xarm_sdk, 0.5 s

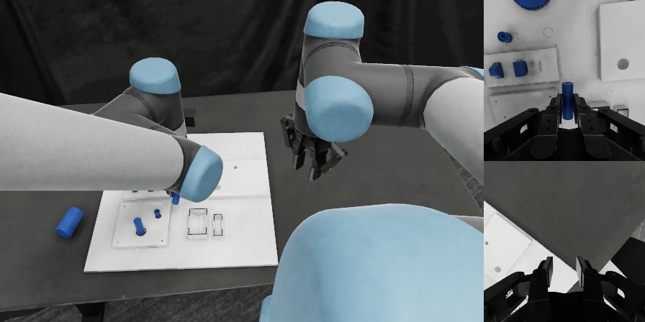R 340 -191 178, 0 0 -100, -83 -56 0, 30. L 413 62 66, 0 0 -100, -19 -98 0, 13. Camera -130 2 726, 67 -10 -74, -15 -99 0
right.set_servo_cartesian([340.1, -191.1, 177.6, -179.7, 0.1, -56.2])
right.set_gripper_position(302)
left.set_servo_cartesian([412.6, 61.8, 66.5, -180.0, 0.0, -10.9])
left.set_gripper_position(135)

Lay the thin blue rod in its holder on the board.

right.set_gripper_position(304)
left.set_servo_cartesian([339.9, -18.5, 65.7, -180.0, 0.0, -6.1])
left.set_gripper_position(0)
